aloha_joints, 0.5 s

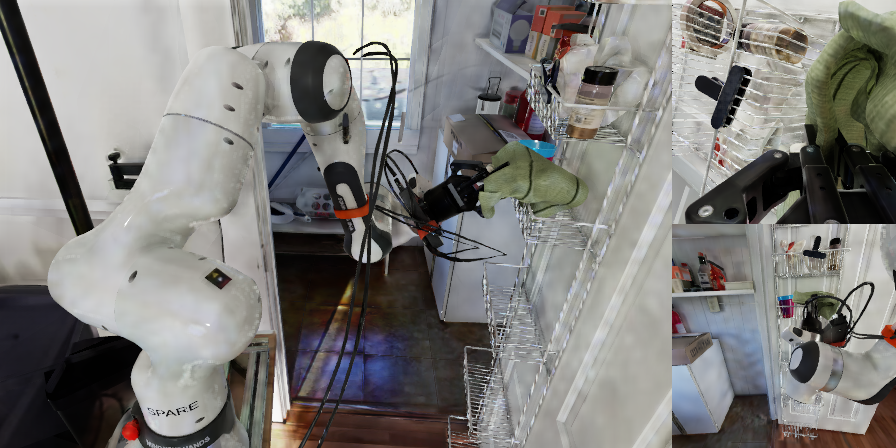R joints 64 44 -12 -111 -111 62 56, 551 335 330, 66 -34 66, 53 -41 -74, 13. Camera 179 -369 669, 6 84 -54, 100 -7 1
[1.120, 0.775, -0.205, -1.940, -1.935, 1.089, 0.985, 0.15]

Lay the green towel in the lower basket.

[1.128, 0.669, -0.216, -2.031, -1.994, 1.117, 0.978, 0.01]
